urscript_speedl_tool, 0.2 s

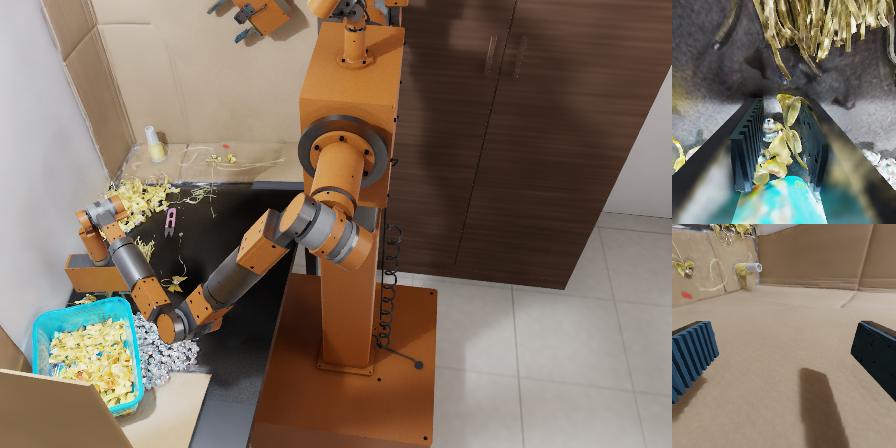R -282 770 1411, -77 63 13, -62 -78 7, 88. L -525 1191 838, 1 100 -1, 100 -1 3, 22. Camera 1196, 0 74 68, 100 0 0

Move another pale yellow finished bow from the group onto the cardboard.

speedl(in_tool([0.000, 0.000, 0.000, 0.00, 0.00, 0.00]), a=5) # right
rq_move(0) # right
speedl(in_tool([0.062, 0.025, -0.159, 0.01, 0.03, 0.01]), a=5) # left
rq_move(208) # left
